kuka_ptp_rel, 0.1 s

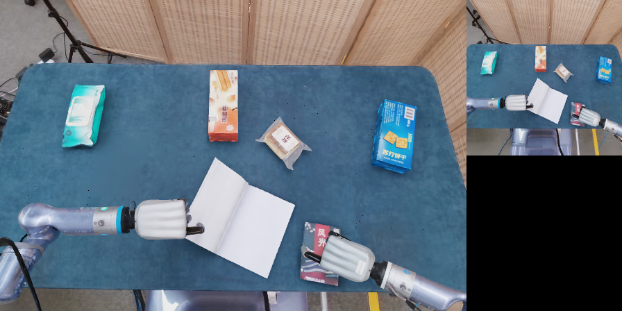R joints 31 -80 -16 -55 -126 81 -16, 283 -265 31, 1 15 -99, 16 98 15, 98, tips -34 68 137, -44 152 145, -40 75 88, -58 70 83, -71 71 70. L joints -31 -107 -79 -45 38 -85 130, 333 78 119, -3 -40 -91, -9 -91 41, 34, tips 3 92 120, 20 126 147, 25 77 92, 37 78 76, 51 81 62. Camera 221 -24 843, 37 0 -93, 2 -100 0

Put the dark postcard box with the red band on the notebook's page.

R: PTP_REL {A1 -0.06, A2 -0.33, A3 0.00, A4 0.42, A5 0.00, A6 0.02, A7 0.02}
R: GRIP(103.0)
R: SET_thumb({thumb_x -0.1, thumb_y -0.9, thumb_z 0.4})
L: GRIP(31.6)
